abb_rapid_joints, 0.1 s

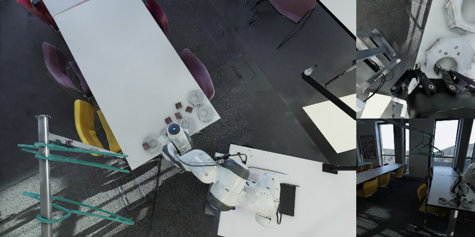R joints 1 38 -25 -115 29 146 78, 539 -252 22, -1 1 -100, 84 -54 -1, 46. Camera 469 -36 1442, 6 -25 -97, -98 -22 0
MoveAbsJ [1.2,38.0,-25.4,-114.9,29.0,146.2,77.9], vmax, fine, tool0;
g_MoveTo 46.2;

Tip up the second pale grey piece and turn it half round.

MoveAbsJ [2.2,36.9,-26.3,-116.2,29.0,146.6,79.1], vmax, fine, tool0;
g_MoveTo 46.6;
